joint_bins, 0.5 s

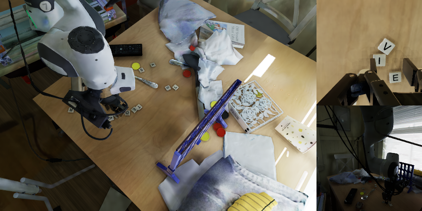R joints -38 33 33 -131 -41 153 -81, 501 -3 26, -3 -1 -100, -94 -34 3, 43. Camera 844 -68 676, -37 28 -89, 58 81 2

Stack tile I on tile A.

127 128 129 128 127 128 128 122
